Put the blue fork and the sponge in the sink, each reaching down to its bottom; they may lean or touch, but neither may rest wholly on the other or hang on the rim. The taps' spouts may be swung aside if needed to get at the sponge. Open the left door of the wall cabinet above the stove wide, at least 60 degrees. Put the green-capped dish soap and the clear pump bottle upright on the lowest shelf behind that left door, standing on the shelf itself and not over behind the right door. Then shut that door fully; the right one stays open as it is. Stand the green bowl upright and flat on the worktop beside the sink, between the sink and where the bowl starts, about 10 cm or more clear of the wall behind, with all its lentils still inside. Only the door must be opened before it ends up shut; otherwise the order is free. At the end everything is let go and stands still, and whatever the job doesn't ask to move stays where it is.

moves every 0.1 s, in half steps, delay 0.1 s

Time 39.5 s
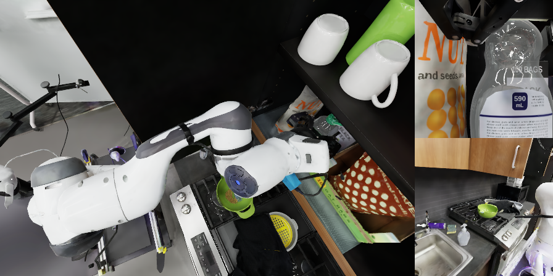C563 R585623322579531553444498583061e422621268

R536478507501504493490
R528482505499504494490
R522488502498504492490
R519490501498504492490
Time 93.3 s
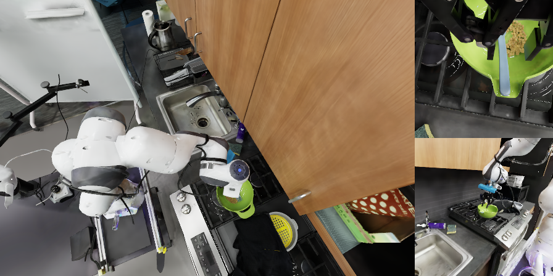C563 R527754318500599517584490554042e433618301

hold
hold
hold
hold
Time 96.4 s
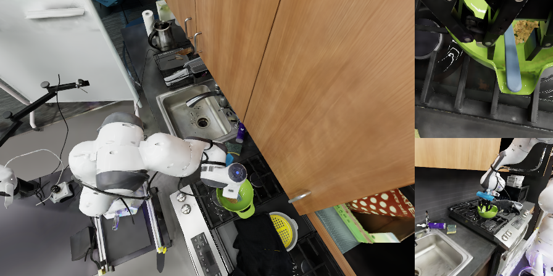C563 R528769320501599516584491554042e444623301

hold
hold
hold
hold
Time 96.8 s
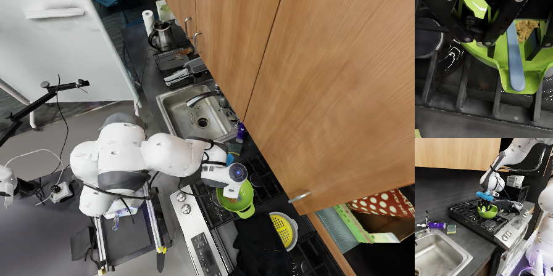C563 R528769320500599517584491554042e445624301

hold
R498498497
R498498497
hold
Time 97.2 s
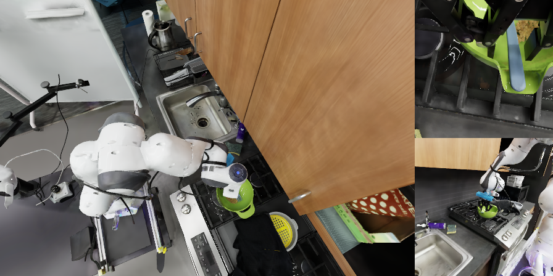C563 R528769320500599517584491553042e445624301

hold
hold
hold
R497498499500498500460
R497498499500498500460
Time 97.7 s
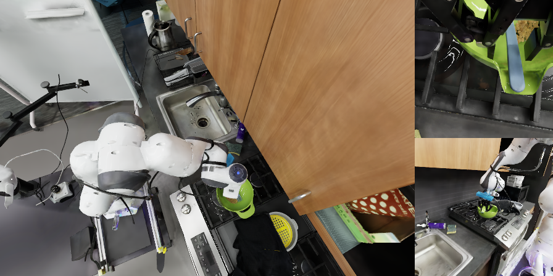C563 R528769320500599517584491553040e445624301

R499498498500498500461
R500498500500500500471
R500498500500500500480
R500498500500500500485
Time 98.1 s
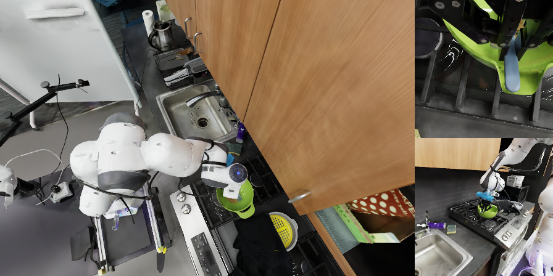C563 R528769320500599517584491554014e445624301

R500498500500500500486
R500498500500500500486
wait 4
R499472498
R497444495
R498414492
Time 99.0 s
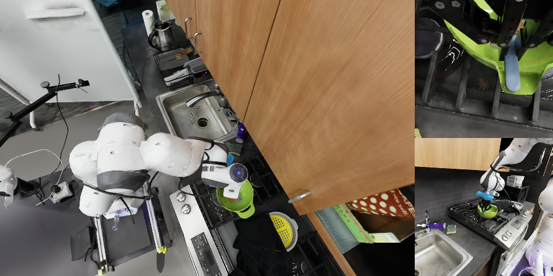C563 R528768320500599517584491554014e443623301

R499392489
R498388488
R495394487
R495430487
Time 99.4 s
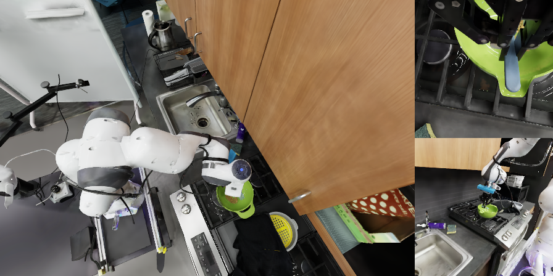C563 R529753320500598518583490555014e435618302

R494464490
R497494490
R497510490
R497514490
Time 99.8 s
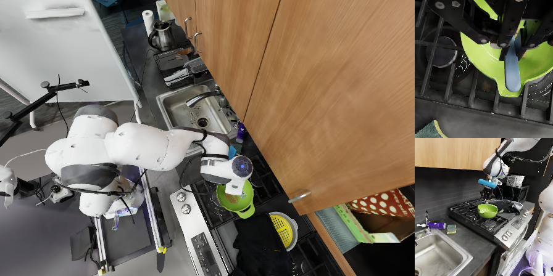C563 R529745319500598518583489555014e429616302

R497514490
R500512491
R501510493
R503506496
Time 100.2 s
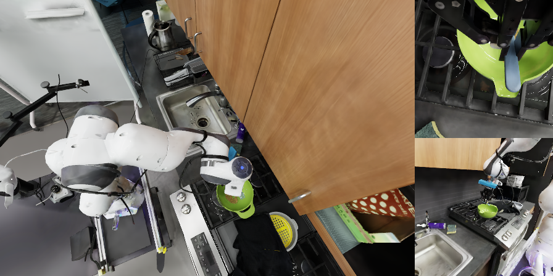C563 R528746318500598518584491554014e429616302

R503504498
R505500502
R505500502
R505500502
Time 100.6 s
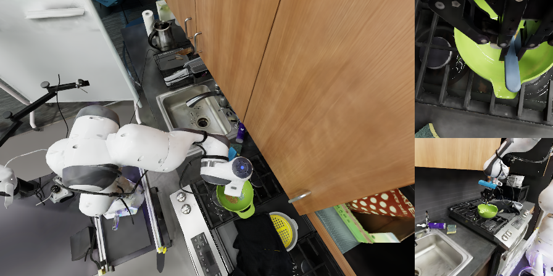C563 R528747318499599517584491554014e430616301

hold
hold
hold
hold
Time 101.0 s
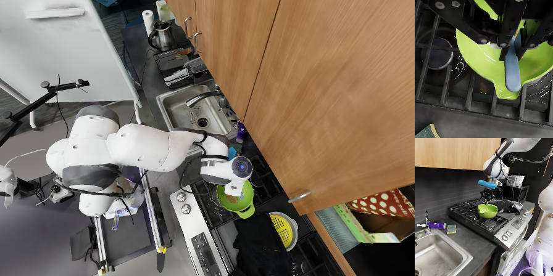C563 R528747318500599517584491554014e430616302

R493500524496490493490
R486500549491480489490
R475500575485470485490
R466498592482464485490
R466492578485470485490
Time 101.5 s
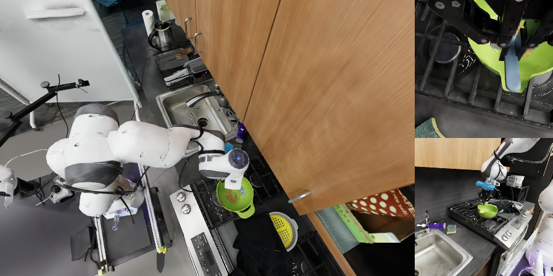C563 R528748325504599512578490562014e429616303

R465488577484470484490
R466488571483468482490
R468488559485472485490
R466492567487472484490
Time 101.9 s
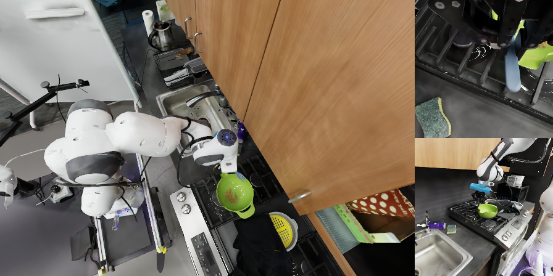C563 R525748338510599505565490575014e427615306

R466494571486470483490
R470494562487472484490
R467502569486472487490
R468508570486470487490
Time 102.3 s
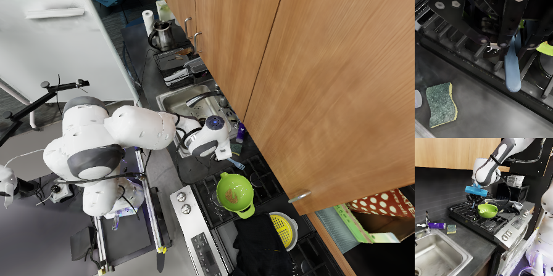C563 R521749349517598500552491585014e426615309

R471512571488470486490
R471526576490470490490
R475536578491470491490
R476544580491470491490
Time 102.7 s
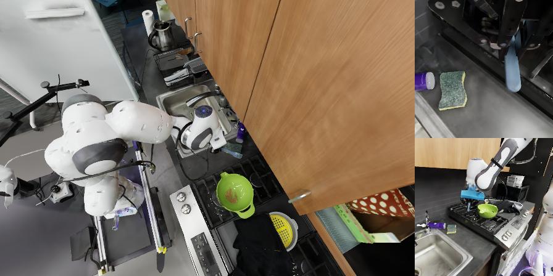C563 R517751360524597497537494593014e426616311

R486536561494478494490
R491542562495480496490
R496546564495480496490
R496554571495476496490
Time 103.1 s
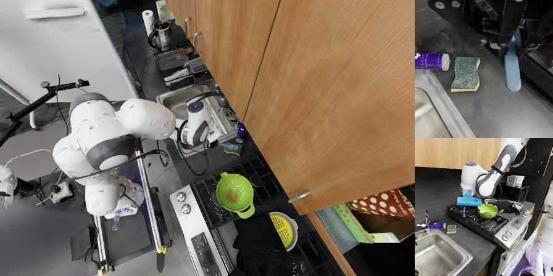C563 R512757370528596497524496597014e431618314

R499548560496482497490
R501554559496482497490
R502558558496480497490
R501566564496478497490
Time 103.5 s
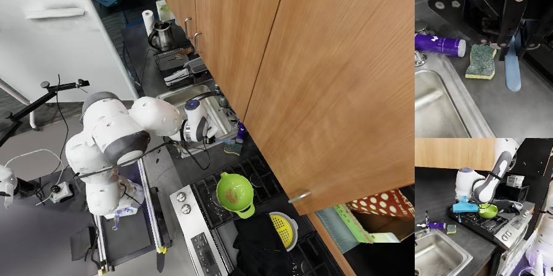C563 R510763378529596499514497599014e437621318

R504558553497484499490
R502562554497484499490e540544556
R506566556497484499490e539548558
R502572561496480497490
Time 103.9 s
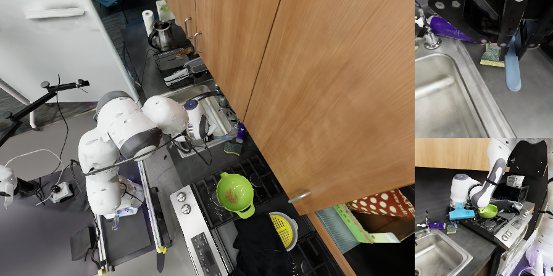C563 R507773387529596501503498600014e444627324

R503560551496484497490
R504564553497484499490
R507568553499484498490
R506574561499480498490
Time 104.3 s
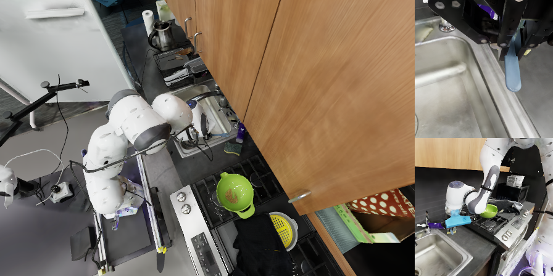C563 R505782395528596503495499600014e449633331

R507562549498484497490
R506566552498484497490
R506568556498482497490
R504574562498480497490
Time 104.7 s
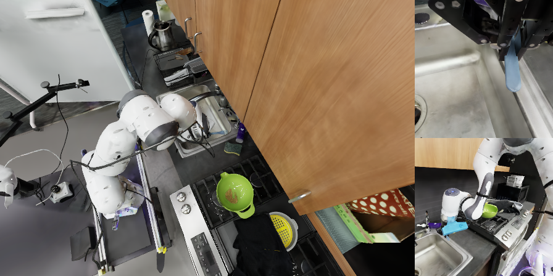C563 R503791402528596506486498599014e453641337

R506562552498484497490
R507568553498484497490
R508570555498482497490
R506576561498480497490
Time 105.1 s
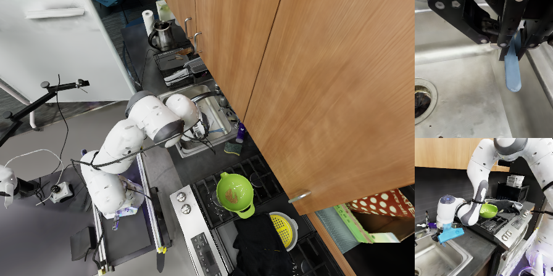C563 R501800410526596508478498598014e456649343

R508566548498482497490
R509574541498484497490
R512584534497484495490
R515594531497484495490
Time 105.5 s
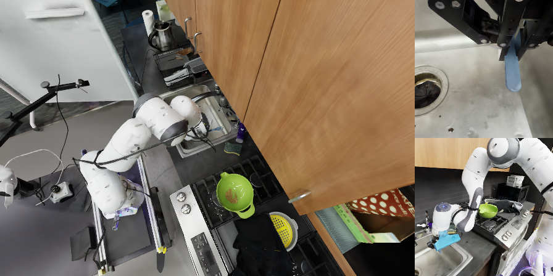C563 R499809416525596509472498596014e458658348

R515578526497486495490
R515580519497490495490
R518576513497494495490
R519572510497494495490
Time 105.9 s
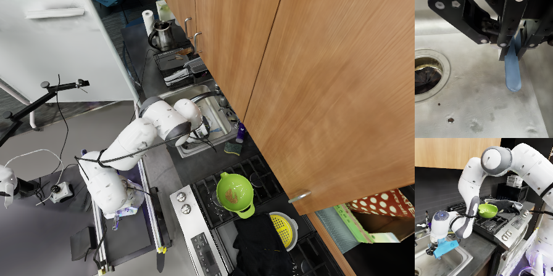C563 R498821419524596510468498595014e460668352

R518566508499496494490
R518552508499496494490e486552533
R518544508499496494490
R518534508499498494490
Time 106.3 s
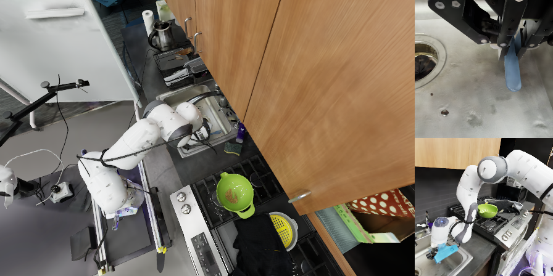C563 R498830419524597510467499594014e460676354

R516528507499498494490
R515524506
R516524505
R515524503
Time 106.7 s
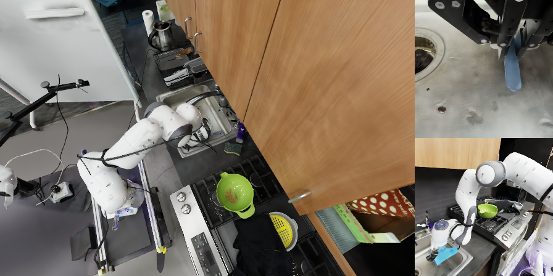C563 R499834420524596510466499594014e460680356

R515524503
R514518504
R514512504
R514506504
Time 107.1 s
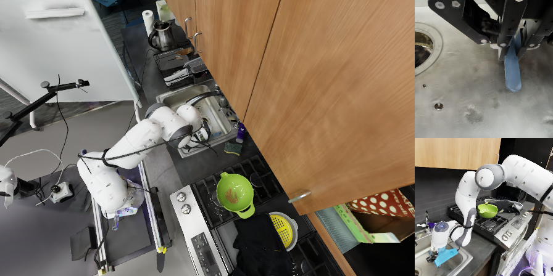C563 R499837420524596510466498594014e460683356

R514502504
R513502502
R510502501
R505502502
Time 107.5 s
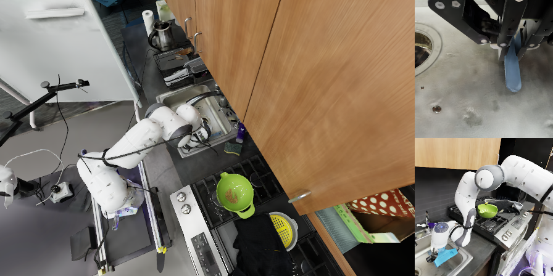C563 R500837420526596510466499594014e459684357

hold
hold
hold
hold
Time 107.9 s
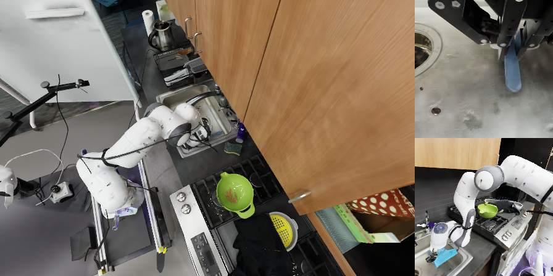C563 R500837420527596510466500594014e458684358

hold
hold
hold
R499500498500500500528
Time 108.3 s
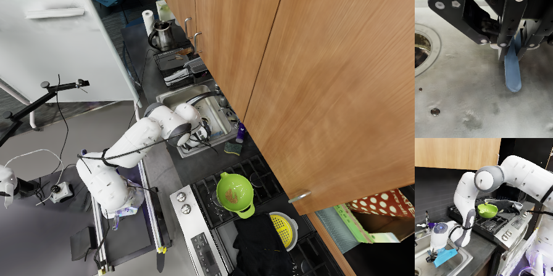C563 R501837420527596510466500594014e458684358

R499500498500500500528
R499500498500500500527
R499500498500500500519
R499500498500500500510
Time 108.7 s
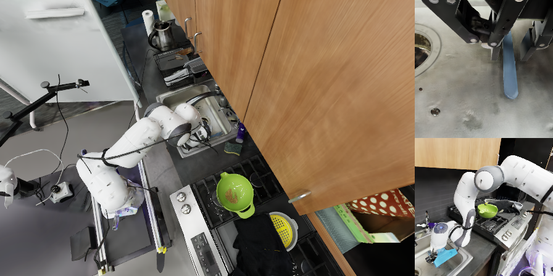C563 R501837420527596510466500594036e458684358

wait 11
R499464498
R499430498
R500384491501504502508
R499346482499506503508
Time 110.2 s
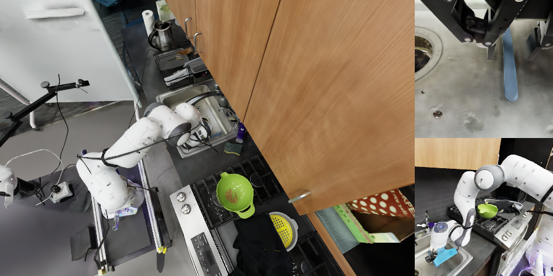C563 R501835421527596511466499594043e458681358

R498324463500512504522
R492362456496510505516
R489364440495512507514
R496370427494518510524
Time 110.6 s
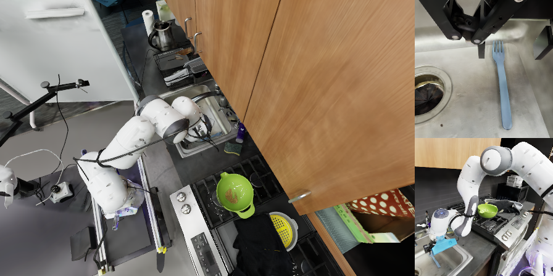C563 R503815421527595513472495596064e458665352

R506360416495524512520
R528380411495526512520
R544404410493526513511
R550432413493526516500
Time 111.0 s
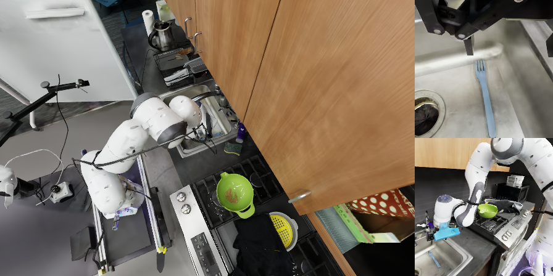C563 R507799412524596510486493599088e458651342

R533458436493518513500
R538478445493516513500
R545492450494518515500
R558496447495520516500
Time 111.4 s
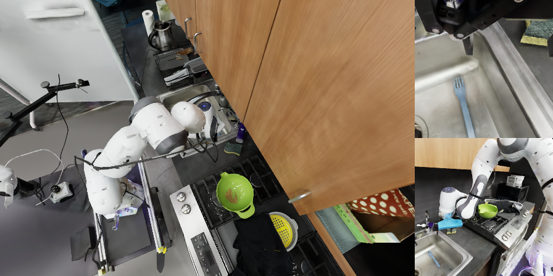C563 R515793402520598506499494600089e460647333

R555496463496516514500
R563502465496516514500e527522474
R566508466496518514500e529530477
R566510470497518515500
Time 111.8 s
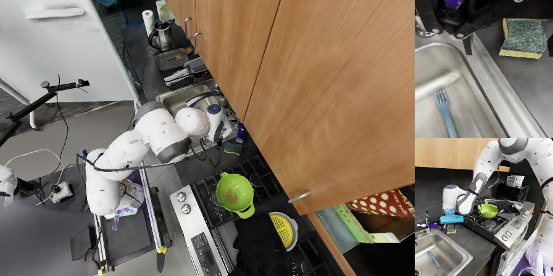C563 R523793394516599502511496599089e463648328

R563510474499516514500
R556510478499512514500
R546508484500510512500
R537506489500508512500
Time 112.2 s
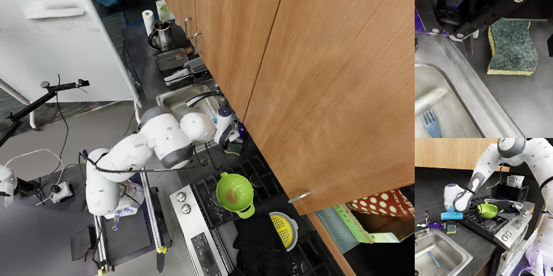C563 R532794389512599500522498598089e466651326

R528504493499506510500
R523502496499504510500
R521500497500502509500
R520500498500502509500
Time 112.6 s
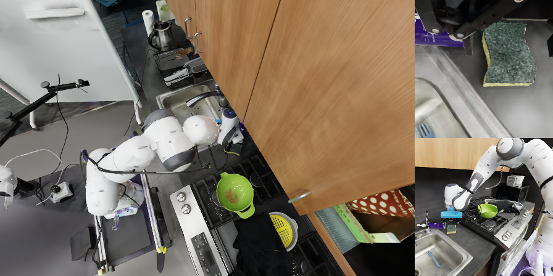C563 R536795386510600499527499596089e468654325

R520500496500502509500
R518500495500500509500
R512498498500498509500
R507498501500498509500
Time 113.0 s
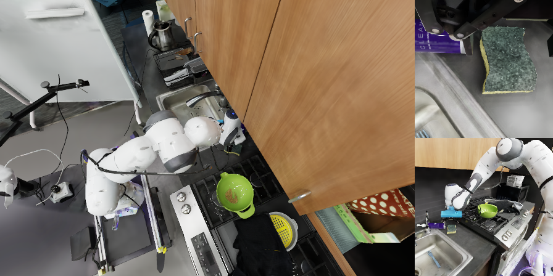C563 R539796385509600498529499596089e469655324

R505496504500496509500
R503496505502496508500
R501496506502496508500
R502496503501496506500
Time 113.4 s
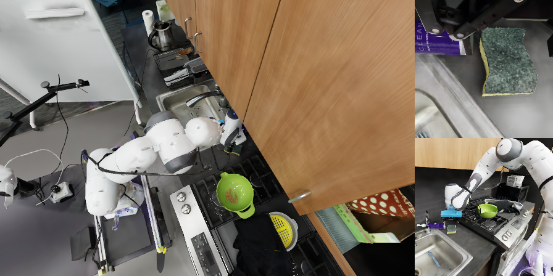C563 R539796385508600498530500596089e470656324

R504496503501498506500
R503498501
hold
hold
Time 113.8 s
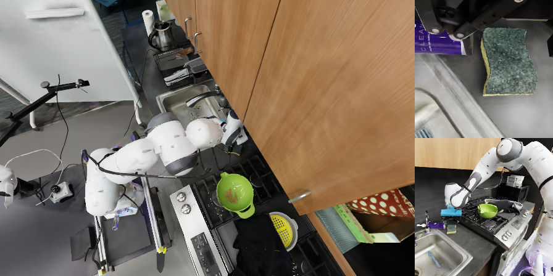C563 R540795385505600499529500596089e470656323

hold
hold
hold
hold
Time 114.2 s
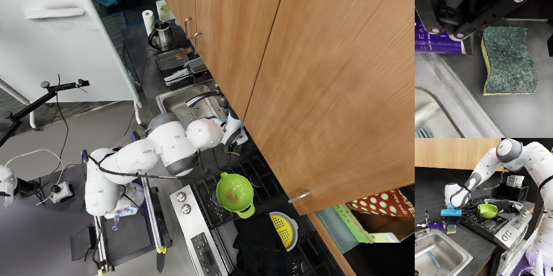C563 R540796385504600499528500596089e471657323

hold
R503516498499496498500
R505530497499492498500
R509540495499490498500
R511536496499492498500
R514536497500494496500
R515530498500496496500
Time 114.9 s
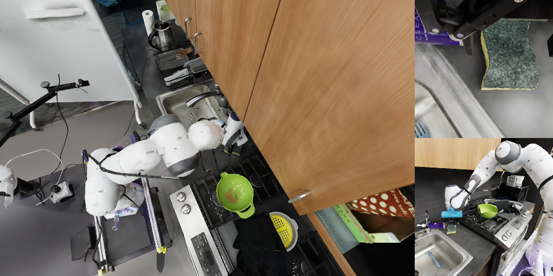C563 R539800385503600499526500597089e472659323

R515528498499496494500
R515526498499496494500
R515526498501496493500
R517526497500496491500
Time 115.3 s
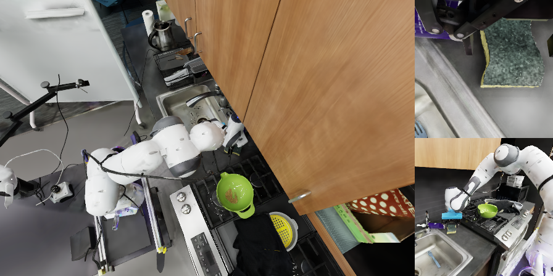C563 R539803385502600499526500597089e473662323

R517524497500496491500
R515518498498496492500
R516512500498496492500
R514508501498496492500
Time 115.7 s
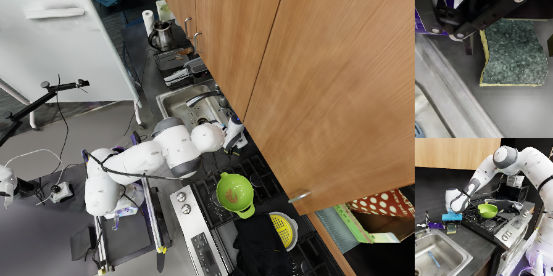C563 R539806385501600500526500597089e474664323

R513506499498496492500
R512506498498496492500
R514506497498496492500
R511504499499498494500
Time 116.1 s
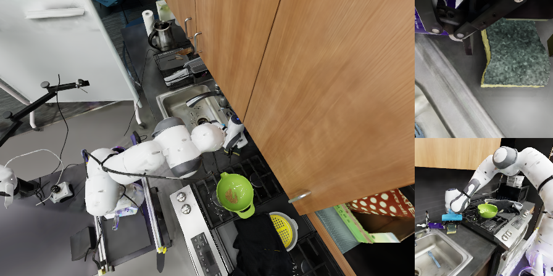C563 R540806385502600499525500597089e474665324

R507504501
hold
hold
hold
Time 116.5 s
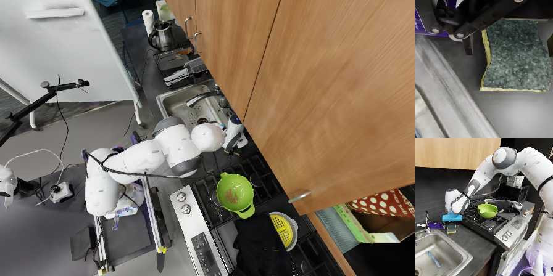C563 R541807385505600499523500597089e474665324

hold
hold
hold
R499498498500500500460
